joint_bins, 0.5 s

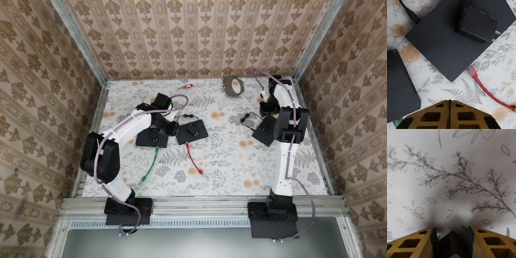R joints -7 144 124 -67 2 -16, 494 -352 15, 5 -5 -100, 19 -98 6, 30. L joints -26 96 71 -48 13 -5, 318 129 112, 17 -31 -93, -35 -91 24, 0. Camera -161 -9 975, 50 5 -86, 4 -100 -3

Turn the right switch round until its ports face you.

128 138 165 94 132 124 82 128 128 128 128 128 128 0
